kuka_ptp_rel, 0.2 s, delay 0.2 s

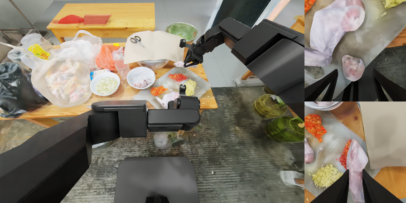R joints -68 15 58 -22 -20 72 25, 713 -157 104, 8 43 -90, 98 -17 1, 23. L joints 41 4 -89 85 38 83 -77, 453 -97 38, 26 -2 -97, -10 -100 0, 66. Torso joints 58. Base. Camera 219 26 551, 50 0 -87, 0 -100 0

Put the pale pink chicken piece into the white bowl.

R: GRIP(13.7)
L: PTP_REL {A1 -0.59, A2 0.00, A3 0.46, A4 -0.44, A5 0.00, A6 -0.57, A7 0.59}
L: GRIP(67.4)
